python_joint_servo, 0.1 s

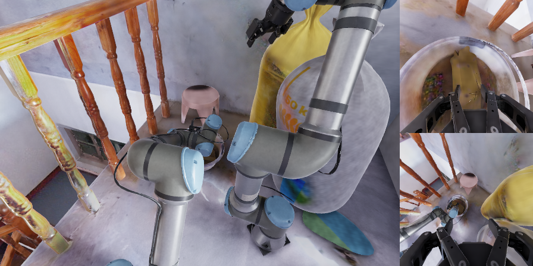R joints 46 -100 42 -50 -69 -43, 373 -354 722, 48 3 -88, 3 -100 -2, 87. L joints -128 -125 -88 -42 111 -98, 552 -176 93, 43 14 -89, 82 -48 32, 55. Camera -278 136 997, 69 -28 -67, -37 -93 0
right.servo_j([0.798, -1.754, 0.727, -0.866, -1.212, -0.747])
right.gripper.move(0.087)
left.servo_j([-2.237, -2.176, -1.542, -0.733, 1.936, -1.719])
left.gripper.move(0.055)

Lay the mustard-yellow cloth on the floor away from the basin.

left.servo_j([-2.238, -2.172, -1.543, -0.732, 1.937, -1.720])
